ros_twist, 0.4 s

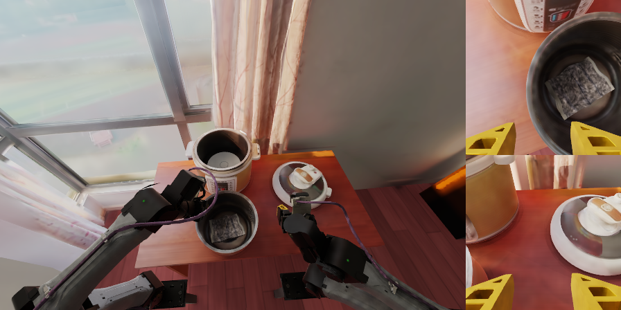R 206 -203 231, 88 1 -48, 1 -100 0, 38. L 224 114 246, 43 -17 -89, -32 -95 3, 36. Camera -45 -6 835, 63 -2 -77, -5 -100 -2

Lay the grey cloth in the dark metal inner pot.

right_twist: {linear: {x: 0.000, y: 0.000, z: 0.000}, angular: {x: 0.00, y: 0.00, z: 0.00}}
right_gripper: {position: 0.039}
left_twist: {linear: {x: -0.002, y: 0.033, z: 0.014}, angular: {x: -0.01, y: -0.02, z: 0.06}}
left_gripper: {position: 0.037}
